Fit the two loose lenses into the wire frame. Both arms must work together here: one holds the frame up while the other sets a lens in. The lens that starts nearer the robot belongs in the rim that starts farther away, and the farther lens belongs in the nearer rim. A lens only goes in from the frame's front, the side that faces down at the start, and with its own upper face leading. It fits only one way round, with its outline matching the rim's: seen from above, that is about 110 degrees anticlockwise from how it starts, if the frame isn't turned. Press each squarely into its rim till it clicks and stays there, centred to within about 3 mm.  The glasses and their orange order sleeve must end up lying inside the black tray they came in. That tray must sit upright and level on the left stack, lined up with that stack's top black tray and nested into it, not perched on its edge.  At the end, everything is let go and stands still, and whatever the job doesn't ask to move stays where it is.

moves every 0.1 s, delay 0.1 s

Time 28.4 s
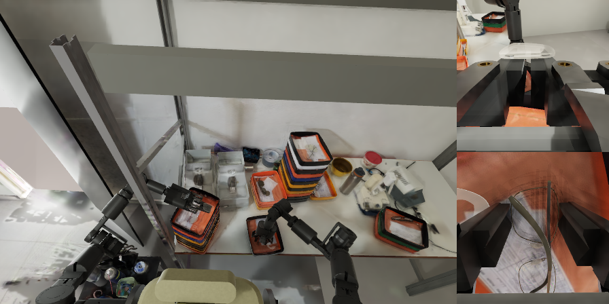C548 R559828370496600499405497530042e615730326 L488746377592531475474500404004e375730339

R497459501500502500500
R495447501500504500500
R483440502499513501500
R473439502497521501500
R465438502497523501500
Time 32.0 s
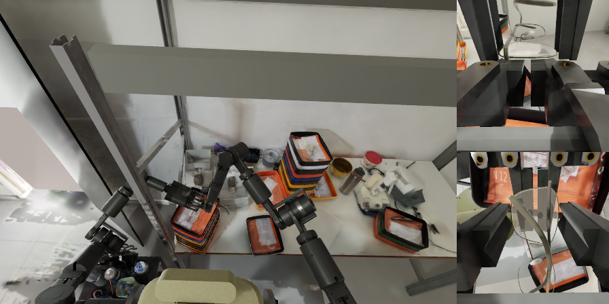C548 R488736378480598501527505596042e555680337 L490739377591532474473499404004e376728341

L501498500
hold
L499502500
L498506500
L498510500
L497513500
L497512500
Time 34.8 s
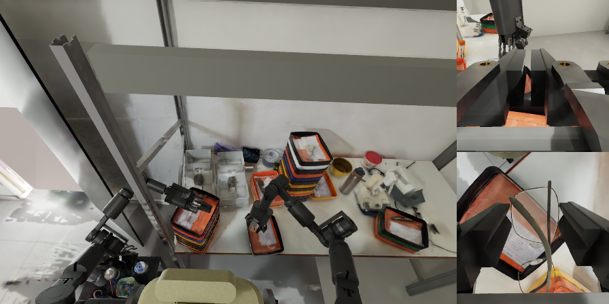C548 R548794372491599496416494554042e609720334 L489744377591531474473499404004e376730340

R529557498502479499500
R526553499502483500500
R514547500501491500500
R505542499
R499533499
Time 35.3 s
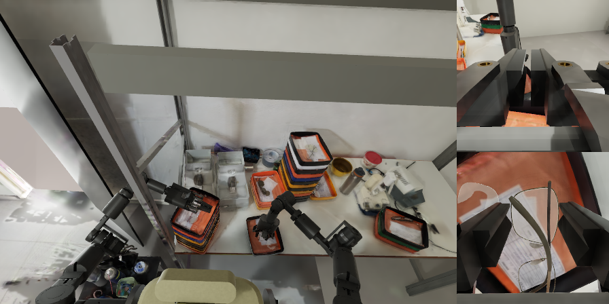C548 R558821372493600497406494532042e616729327 L489744377591531474473499404004e376730340

R499527499
R500518499
R500511499
R499505500500500500514
R500502500500500500510
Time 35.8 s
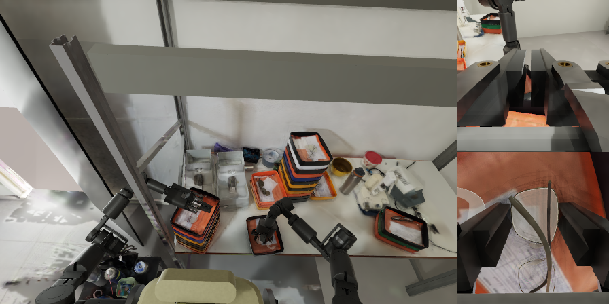C548 R558829372493600497406494533043e613733325 L489744377591531474473499404004e376730340

R500500500500500500508
hold
hold
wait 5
R500486500
R500472500
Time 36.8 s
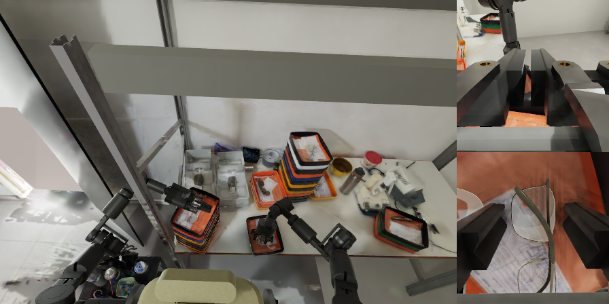C548 R558828371493600496405495532051e614732325 L489744377591531474473499404004e376730340

R505463499500509499500
R512459497500518498500
R520474494500528498509
R526490492500537497509
R526497491499535497507
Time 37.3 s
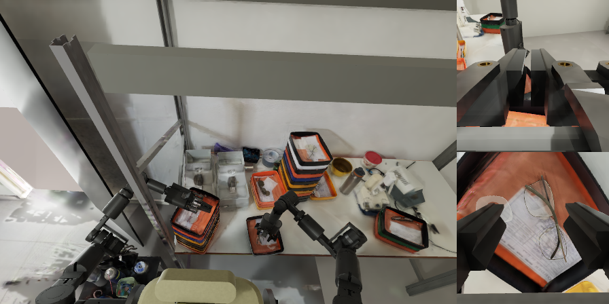C548 R565813369495600499427497568056e621728324 L489744377591531474473499404004e376730340

R522497493499531498500
R519502494499527498500
R516507494499522498500
R509515496499511499500
R503521499
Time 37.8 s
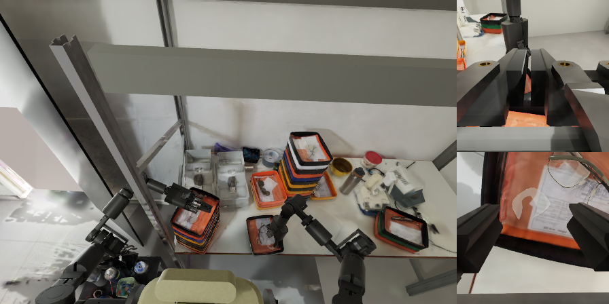C548 R573815366498600498463501593057e626730320 L489744377591531474473499404004e376730340

R500513500
R500504500
hold
hold
R499507499
R498515498
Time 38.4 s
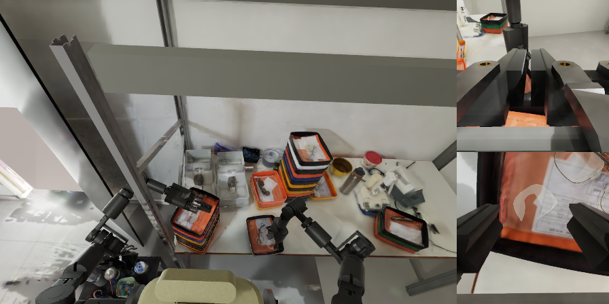C548 R574819366498600498463501593057e626733318 L489744377591531474473499404004e376730340

R498518498500501500500
R499518499
R499516499
R499514499
R500511499
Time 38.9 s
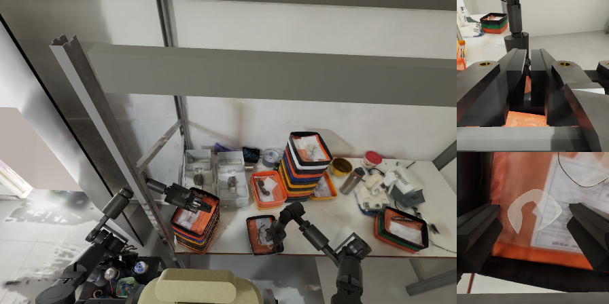C548 R573828365498600498464501593057e624735317 L489744377591531474473499404004e376730340

R500509500
R500506500
R499504500
R500502500
hold
